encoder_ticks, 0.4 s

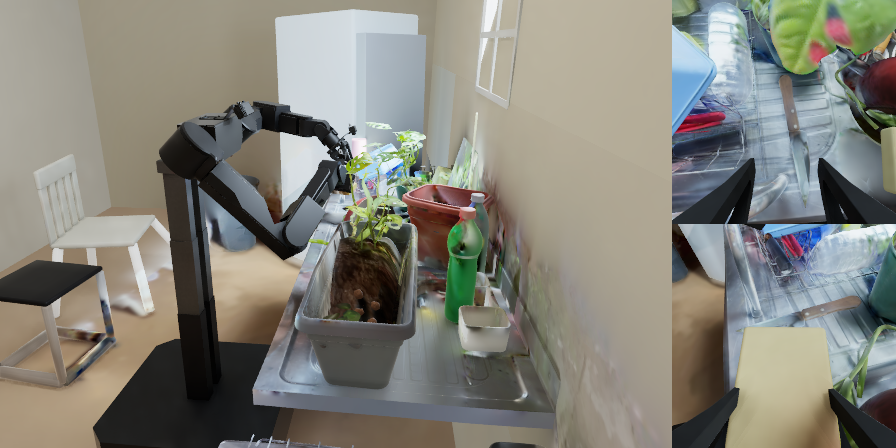R joints -44 -6 56 -91 -43 7 65, 378 233 116, 16 79 -59, 97 -23 -3, 59. L joints 41 -88 -45 124 88 31 -45, 389 401 172, 66 -5 -75, -7 -100 1, 48. Camera 545 -1481 608, -10 93 -34, 99 11 0
1547,1984,2680,1013,1559,2126,2786,59,2512,1051,1533,3454,3049,2398,1535,48

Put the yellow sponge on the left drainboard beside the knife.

1498,1925,2777,1231,1547,2232,2642,54,2512,1051,1533,3454,3049,2398,1535,48
